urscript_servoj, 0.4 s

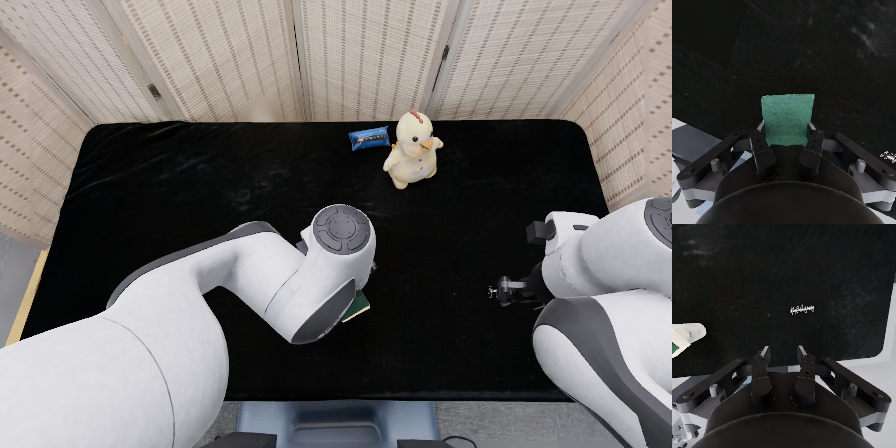R joints -148 33 136 -156 -28 127 -30, 364 -320 210, 0 0 -100, -8 -100 0, 44. L joints 23 4 -56 -144 6 146 -114, 389 -6 125, 0 -1 -100, 52 -85 0, 58. Camera 225 -7 843, 40 2 -92, 3 -100 -1
servoj([-2.5851, 0.5749, 2.3726, -2.7161, -0.4909, 2.2185, -0.5187]) # right
rq_move(124) # right
servoj([0.3998, 0.0785, -0.9704, -2.5109, 0.1105, 2.5561, -1.9965]) # left
rq_move(80) # left

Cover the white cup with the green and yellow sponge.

rq_move(123) # right
servoj([0.3993, 0.0763, -0.9712, -2.5152, 0.1083, 2.5555, -1.9980]) # left
rq_move(81) # left
